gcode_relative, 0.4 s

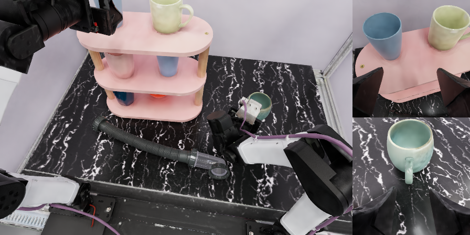R 350 -189 86, 84 -49 -25, -50 -86 1, 54. L 342 235 473, 96 -21 -20, -21 -98 1, 87. Camera -121 -14 767, 55 9 -83, 16 -99 0

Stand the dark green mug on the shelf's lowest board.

T1 G91 G1 X0.0 Y0.6 Z0.2 A-0.2 B-0.2 C-0.1 S54.8
T2 G91 G1 X0.0 Y0.0 Z0.0 A0.0 B0.0 C0.0 S87.4
